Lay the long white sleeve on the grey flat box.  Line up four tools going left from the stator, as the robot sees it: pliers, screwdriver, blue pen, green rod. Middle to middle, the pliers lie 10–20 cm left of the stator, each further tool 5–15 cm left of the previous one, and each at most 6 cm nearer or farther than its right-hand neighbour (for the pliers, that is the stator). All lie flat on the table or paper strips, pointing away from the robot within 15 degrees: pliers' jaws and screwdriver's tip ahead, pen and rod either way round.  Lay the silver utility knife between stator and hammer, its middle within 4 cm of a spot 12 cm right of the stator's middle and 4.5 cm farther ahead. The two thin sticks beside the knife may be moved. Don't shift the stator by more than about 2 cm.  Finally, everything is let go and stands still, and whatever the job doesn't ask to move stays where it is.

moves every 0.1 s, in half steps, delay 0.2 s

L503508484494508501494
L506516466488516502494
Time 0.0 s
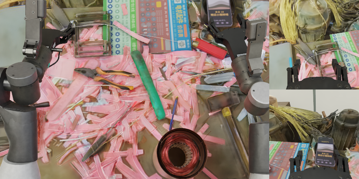C575 R559710359484526595599501517072e575705217 L444710354508558581599501489073e429701227

L507524448483524505486
L510530439479530507489
L507532434476530508484
L505530434478530509489
L507530434478532511486e415442490
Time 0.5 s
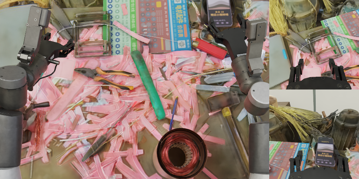C575 R559710359484526595599501517072e575705217 L446715343521569570595501470057e418696224

L507532434478532513490e415434496
L505530436479530515487
L507528436481530515492
L509528437481532515490
L507528436483532515493
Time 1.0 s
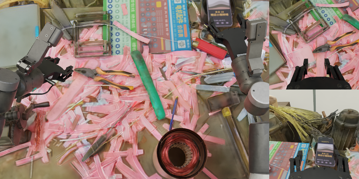C575 R559710359484526595599501517072e575705217 L449723326531582548584501445037e399683223

L506528438485530516491
L507528436483530517494e466438519
L509526437485532518493e472440524
L504524438487532520495
L509526437487532520495
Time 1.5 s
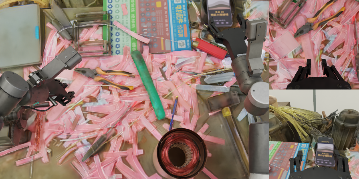C575 R559710359484526595599501517072e575705217 L451730310529592525565500424024e390669226

L509528437487532520500
L509528437489532520500
L508526439491530519500
L507514461494518511500
L505512468494514511500
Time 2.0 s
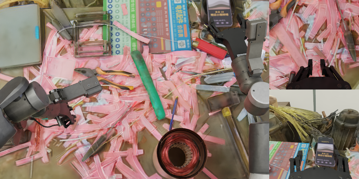C575 R559710359484526595599501517072e575705217 L453737294516598508541501409019e387662232

L503514468496516513500
L508514463494518511500
L505510472497514508500
L504508478499510506500
L503506480497508506500
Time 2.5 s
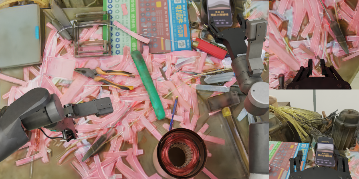C575 R559710359484526595599501517072e575705217 L454741285507600502528500404019e388660235

L505506483497508506500
L504504488499506506500
L502506486499506506500
L502506486499508504500
L502504488497506504500
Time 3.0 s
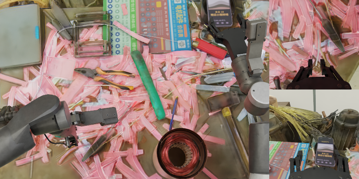C575 R559710359484526595599501517072e575705217 L454743281502600501521500402019e389659237

L501500494
hold
hold
hold
hold
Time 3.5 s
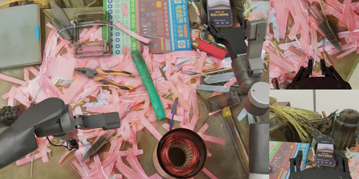C575 R559710359484526595599501517072e575705217 L455744279500600500518500402019e389659238

L500506500
L500512500
L500514498
L502514498
L502516500
L502514500
L500514498
L502514500
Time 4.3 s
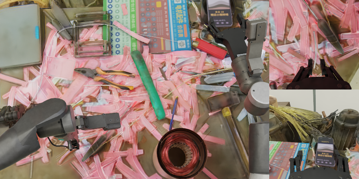C575 R559710359484526595599501517072e575705217 L454747279499600499518499402019e390661238

L502512500
L502512500502502498500
L502514500
L500514498
L500514500
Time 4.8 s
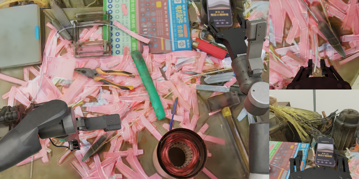C575 R559710359484526595599501517072e575705217 L455750279500600500518500402019e390662238

L500514500
L500512500
L502510500
L502510500
L502510500
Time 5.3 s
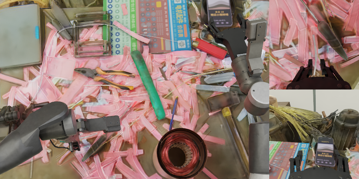C575 R559710359484526595599501517072e575705217 L454753279500600500518500402018e391664237

L502508500
L502508502
L502508502
L502508500
L502508500
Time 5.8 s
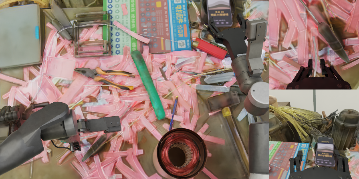C575 R559710359484526595599501517072e575705217 L454755279500600500517500402018e391665237

L500510500
L500500500
hold
hold
hold
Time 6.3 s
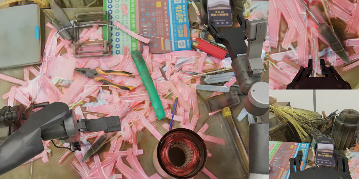C575 R559710359484526595599501517072e575705217 L455755279500600500518500402018e391665237

L500502500500500500494
L500504500500500500494
L500506500500500500493
L500508498
L500506498500500500489
L500506500500500500491
L500486502500500500493
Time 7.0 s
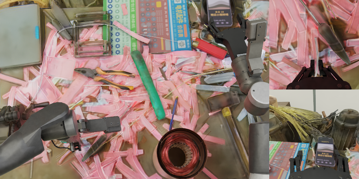C575 R559710359484526595599501517072e575705217 L454756279500600500518500402009e391665237

L497468504500500500493
L494444509500500500493
L491430515
L496454513
L499482508
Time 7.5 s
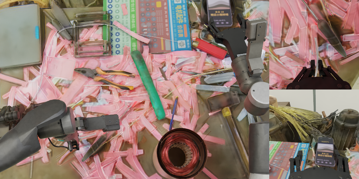C575 R559710359484526595599501517072e575705217 L454749280500600499517499402008e390662238

hold
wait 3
L484488522502494500493
L468478545504490499493
L475482542506492499493
L475482542506492501493
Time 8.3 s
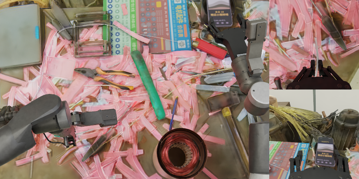C575 R559710359484526595599501517072e575705217 L452743283500600500519500402008e389658238

L469480550504492499493
L459472564506488499493
L470480544506492501493
L472482544506492499493
L467482551506490499493
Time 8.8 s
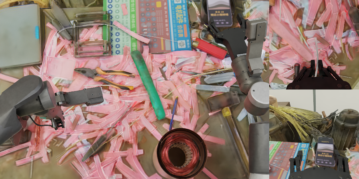C575 R559710359484526595599501517072e575705217 L444738295500600505527505404008e388655238

L457478564506488499493e498478512
L473484542504492499493e500480512
L468486547506492503493
L465488553506490501493
L459486564508488499493
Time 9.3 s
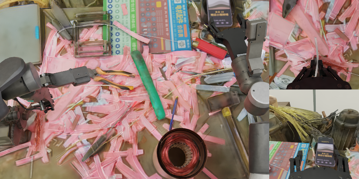C575 R559710359484526595599501517072e575705217 L436734306500600509534508406008e387652240

L473490542504492499493
L472492544504492501493
L466494555506490501493
L459494566508488501493
L472496544506492499493
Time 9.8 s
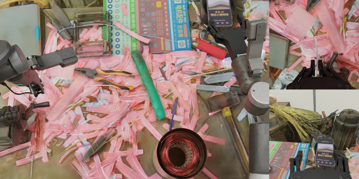C575 R559710359484526595599501517072e575705217 L428732318499599513542512410008e389651242

L472500544504492499493
L467508553506490501493e514498525
L459508564508488501493
L471506542504492501493
L471510542504492501493
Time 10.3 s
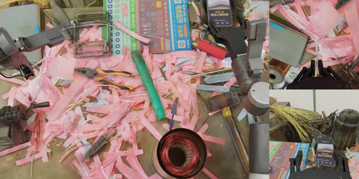C575 R559710359484526595599501517072e575705217 L419733331497598518549517415008e391652247

L469514554506490501493
L461516562506488501493
L475510542504492501493
L473518540504492501493
L472528544504492501493
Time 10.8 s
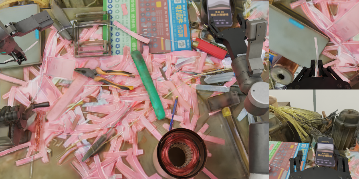C575 R559710359484526595599501517072e575705217 L411736343494598521556521420008e397654253

L473530542504492501493
L479528531504494501493
L487516516
L495520507
L501524506
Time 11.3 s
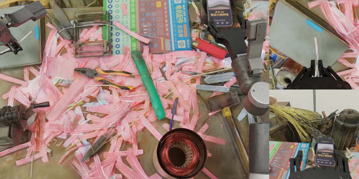C575 R559710359484526595599501517072e575705217 L405742352492597524560524424008e403656259

L500528502
L500524502
L500520502
L502518502
L500518502
